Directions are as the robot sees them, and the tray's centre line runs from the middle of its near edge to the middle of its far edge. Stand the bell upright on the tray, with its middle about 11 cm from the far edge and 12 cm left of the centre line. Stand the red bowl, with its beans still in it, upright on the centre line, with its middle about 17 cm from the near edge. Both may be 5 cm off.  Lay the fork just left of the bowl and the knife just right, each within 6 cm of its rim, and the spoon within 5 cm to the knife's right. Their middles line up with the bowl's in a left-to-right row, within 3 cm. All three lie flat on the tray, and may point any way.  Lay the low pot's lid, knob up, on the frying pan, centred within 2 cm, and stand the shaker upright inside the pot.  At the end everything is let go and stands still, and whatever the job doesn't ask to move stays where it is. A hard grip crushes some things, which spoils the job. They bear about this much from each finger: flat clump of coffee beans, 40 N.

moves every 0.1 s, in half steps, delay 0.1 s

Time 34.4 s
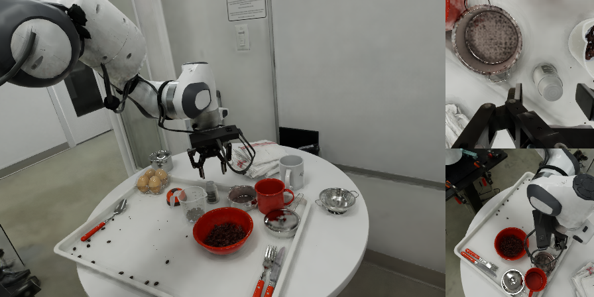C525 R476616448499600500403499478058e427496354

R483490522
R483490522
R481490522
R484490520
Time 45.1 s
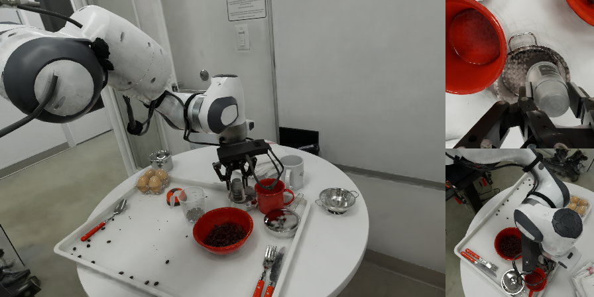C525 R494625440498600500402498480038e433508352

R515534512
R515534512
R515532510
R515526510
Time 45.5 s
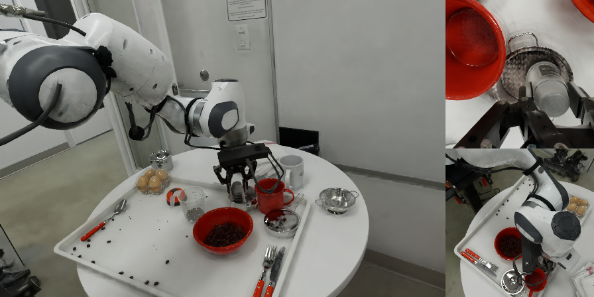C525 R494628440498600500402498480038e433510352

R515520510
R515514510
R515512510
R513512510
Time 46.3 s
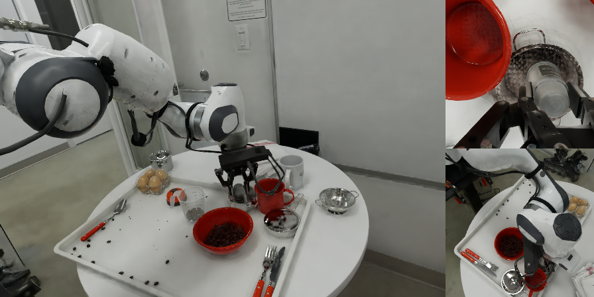C525 R496631442500600500402500479038e433514354

R503500494
R501500494
R499500494
R499500494
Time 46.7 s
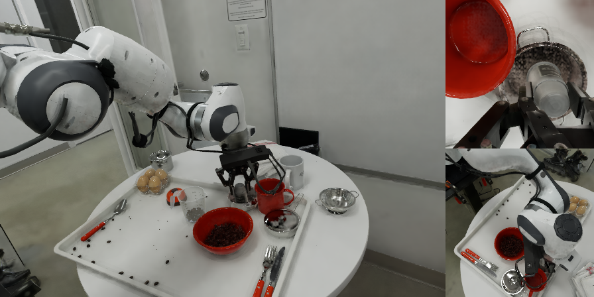C525 R496631442500600500402500480038e432515354

R499500494
R499500494
R498500496
R498500496
R498500496
R498500496
R498500496
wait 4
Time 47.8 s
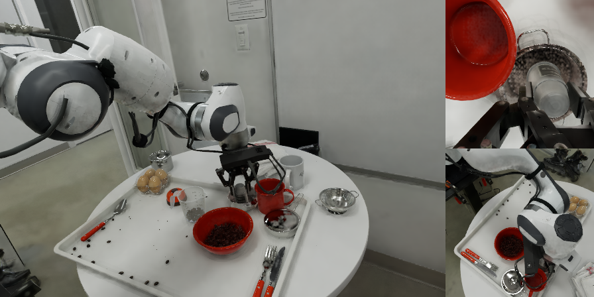C525 R497631441500600499402500480038e433515354

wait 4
R496500500502500502514
R496500500502500502514
R496500500502500502514
R498496504502500500508
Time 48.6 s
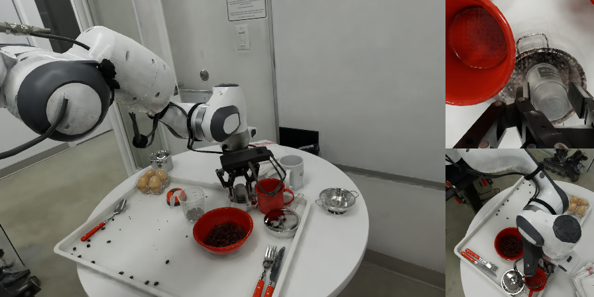C525 R496632439499600499402499480051e433514353

R501458512
R502424514
R504402498502504500500
R502392480502508502500
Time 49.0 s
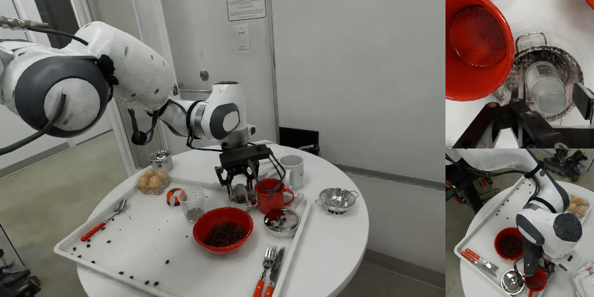C525 R497626441500600500402500480052e433510352

R502420446501522510479
R499450419502532516479
R495476423502530516482
R493490417504534517491
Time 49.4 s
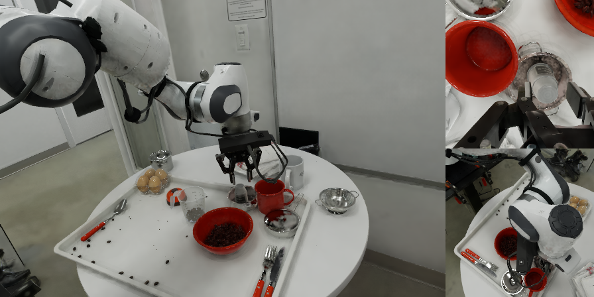C525 R499616432496600500400496491031e435500348

R493494419506538517500
R493492439506532515500
R496490433508536515500
R500486432508540515500
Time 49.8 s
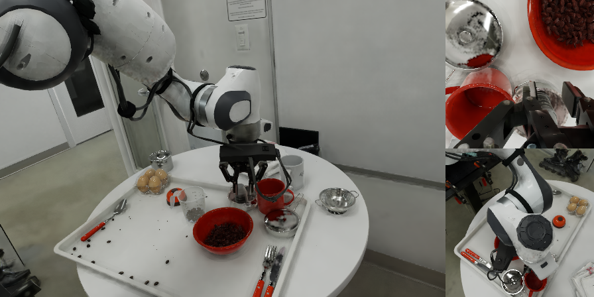C525 R499617420488599501401488507030e438494341

R498486445509534513500
R501488438507536513500
R504492432509538513500
R502492444507534511500
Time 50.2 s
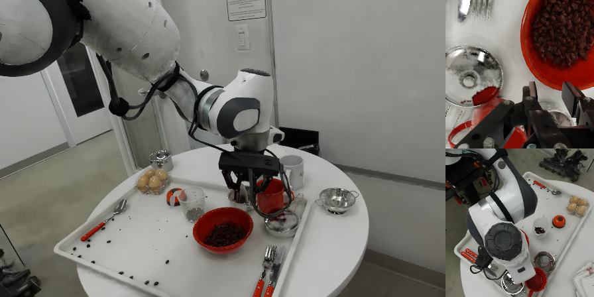C525 R499617409482598505405481523030e440489335

R505496440509534511500
R506496444507534511500
R506498450507534511500
R506496466507526507500
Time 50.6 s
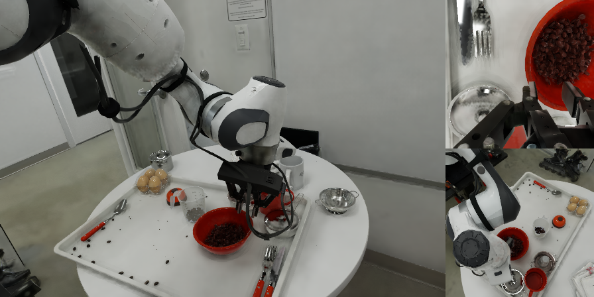C525 R499618398476597509411475537030e441486329

R507496475507524505500
R508494483507520505500
R508494487506518503500
R509494489506516503500
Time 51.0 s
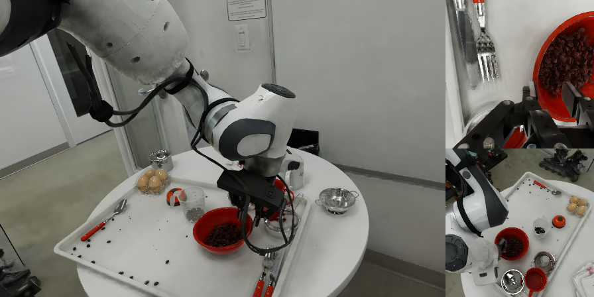C525 R499620392474596512415471545030e442484326

R511494491506516503500
R511494493506516503500
R513494495506514501500
R513494495506514501500
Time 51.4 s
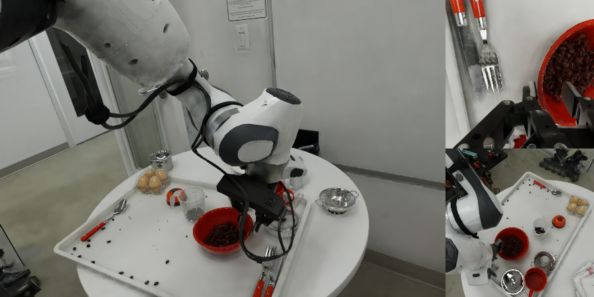C525 R499620389473595513418470549030e443484324

R512492499506512501500
R513490506506510499500
R513490510506508499500
R513488512506506499500
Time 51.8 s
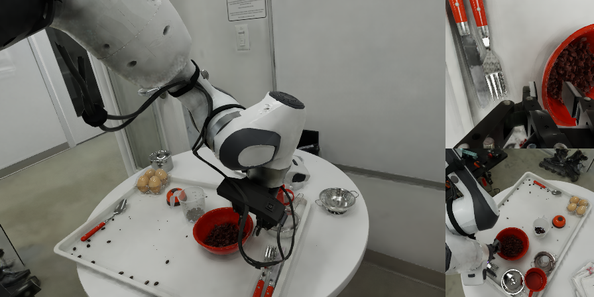C525 R499621387472595515420469551030e443484323

R513490514504506498500
R513490514504506498500
R511490511504504498500
R509494507
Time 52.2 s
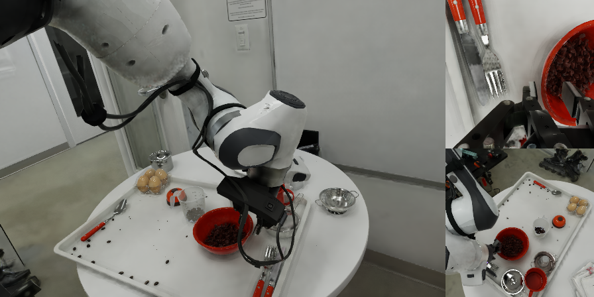C525 R500620388473595517421468552030e443483323

R506498505
R504502502
R502502500
hold
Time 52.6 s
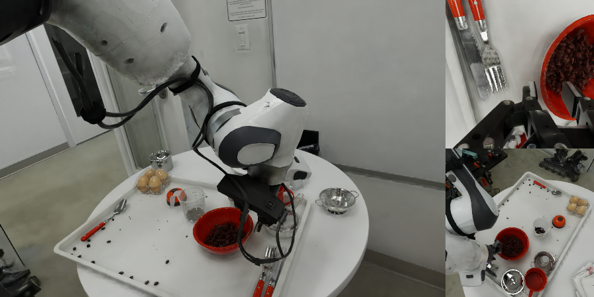C525 R500619389473595517421468552030e443483323

hold
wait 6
R494520503
R485536506
R487536507
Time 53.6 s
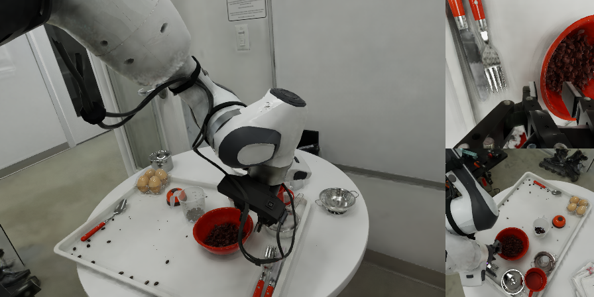C525 R500620389473595517421468552030e443484323

R485544508
R485542508
R487540509
R491530507
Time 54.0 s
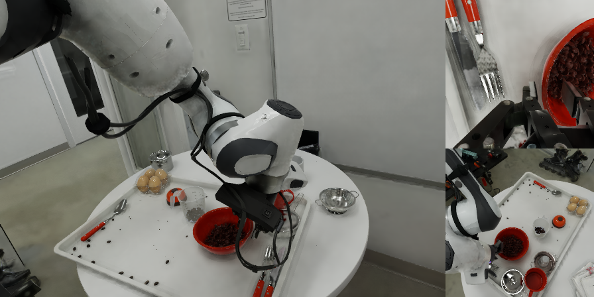C525 R498626390473595518421467552030e444486324

R493526507
R495522506
R495522506
R495524506
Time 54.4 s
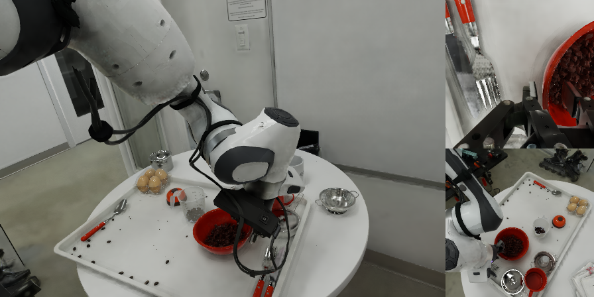C525 R497628390473595518421467552030e445488325

R495524507
R497524508
R499518506
R502514504
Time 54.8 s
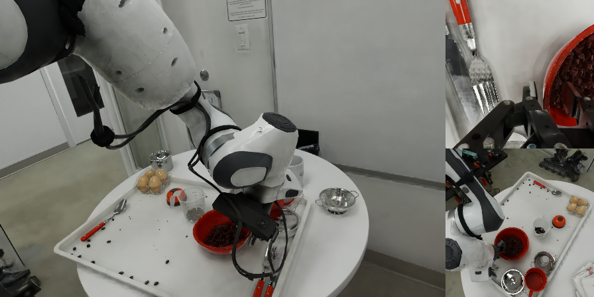C525 R496631391472595518421467552030e445489325

R504510504
R504506504
R504506504
R502506502
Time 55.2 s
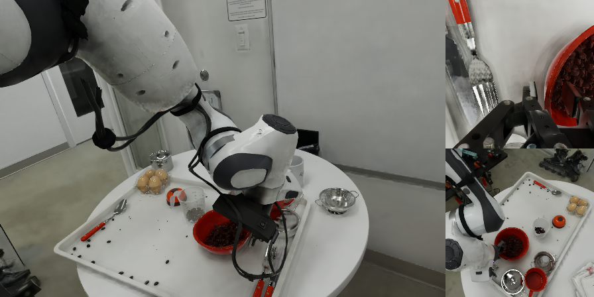C525 R496631391473595518421468552030e445490325

R500506502
hold
hold
hold
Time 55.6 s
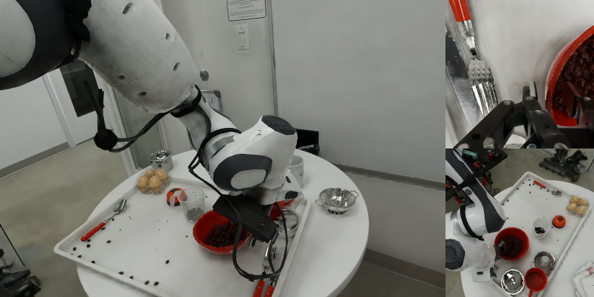C525 R496632391473595517421468552030e445491326

hold
hold
R500498500500502500469
R500498500500502500469
R500498500500502500473
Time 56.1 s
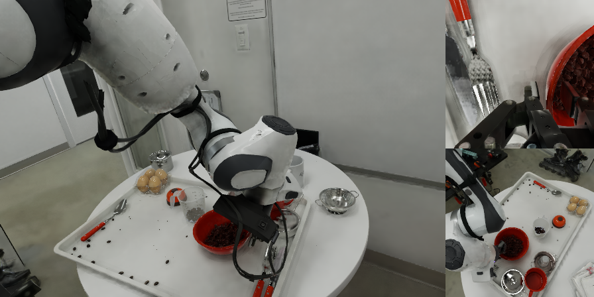C525 R496632391473595517421468552018e445491326

R498498498500502500482
R498498498500502500490
hold
hold
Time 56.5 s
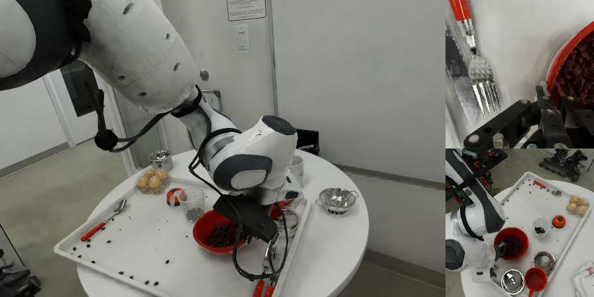C525 R496632392473595518421468552004e445491326

hold
R498474498
R498450498
R496452498
R494456495
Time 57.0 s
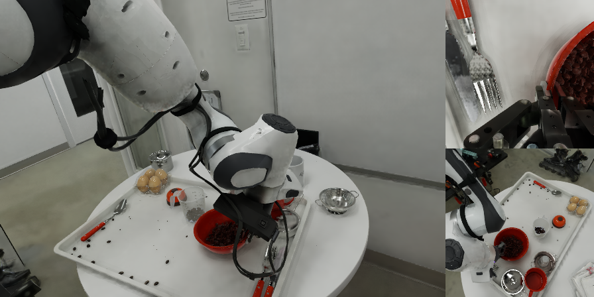C525 R498630392474595518421469553004e445490326

R489470495
R485480494
R485486494
R487486494
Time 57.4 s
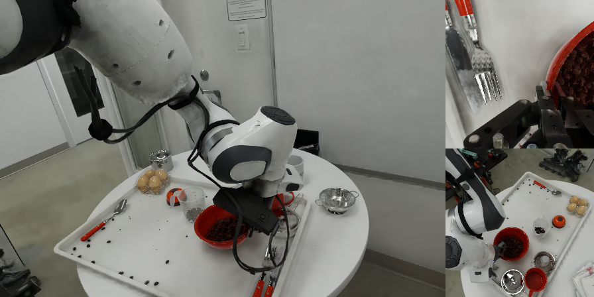C525 R498628392475595518421469553004e444487325

R489484495
R492486497
R496490498
R498496500
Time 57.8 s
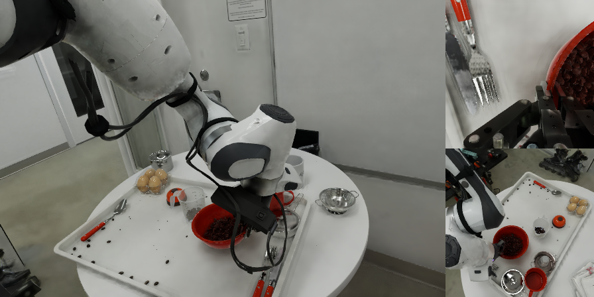C525 R496626391474595517421468553004e443486325

hold
hold
R500504502
R502504502
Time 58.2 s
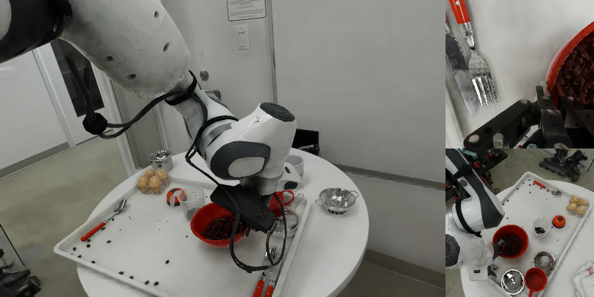C525 R496626391473595518421468553004e443485325

R502504502
R502502502
R502504502
R502504502
R502504502
R478498485
R453492471
R455492471
R439484467
R427476466
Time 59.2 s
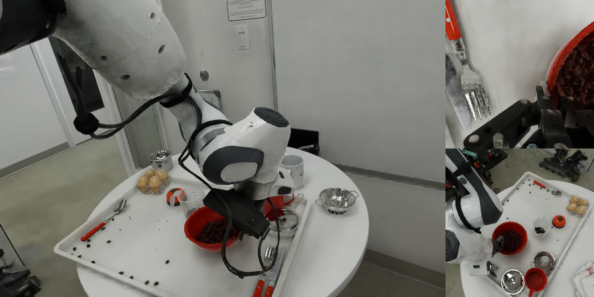C525 R490627388472594517422467553004e442483323

R433476468
R422478475500496496496
R415480484501496494496
R425482489501496494496
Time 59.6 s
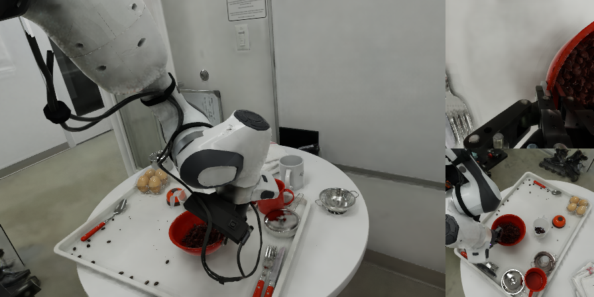C525 R479626386471594517422467553004e439477322

R421484505501496494496
R422484515
R435486519
R443496526
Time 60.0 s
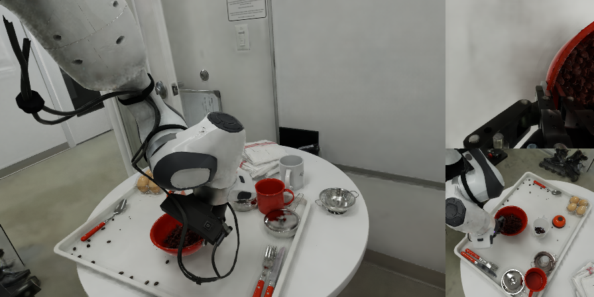C525 R467625388471594518421466552004e436474323

R455504527
R465508526
R475508521
R486514515
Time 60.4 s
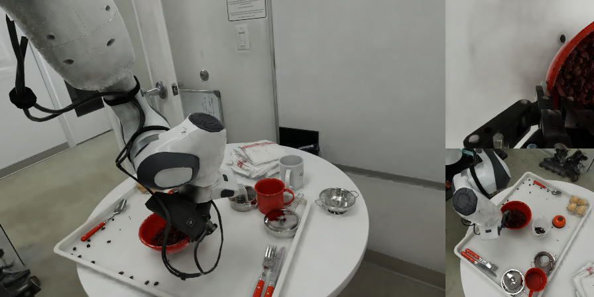C525 R460626392472594517421467551004e435473325

R495520509
R501524506
R504526504
R505526507
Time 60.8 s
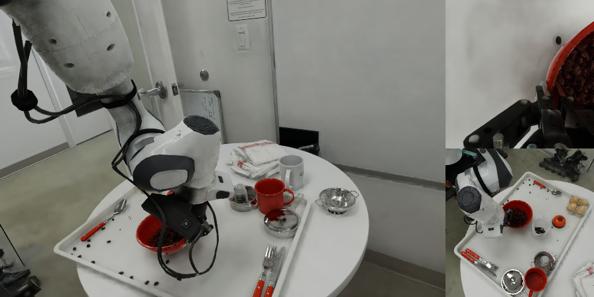C525 R459628392472594517421467552004e435474327

R507526507
R509526509
R511520509
R513516510
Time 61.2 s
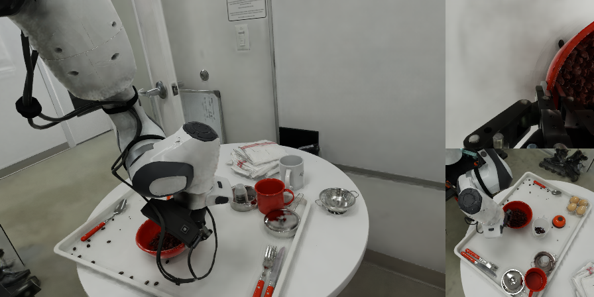C525 R458631392472594517421467552004e436476327

R513510510
R513508510
R513506508
R513506508
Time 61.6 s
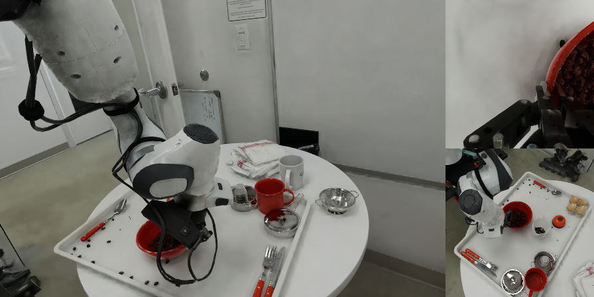C525 R458631392472594517421467552004e436477327

R511506507
R507506505
R504504502
hold
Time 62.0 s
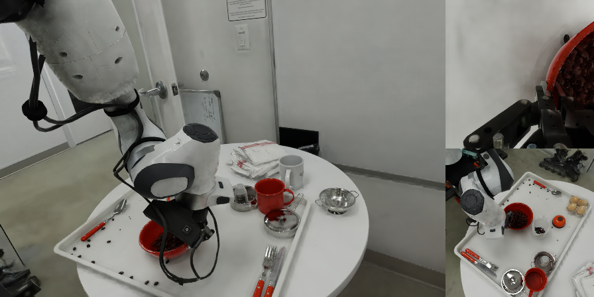C525 R459632393474595517420469552004e436477329

hold
hold
hold
R500498498500502500527
R500498498500502500527
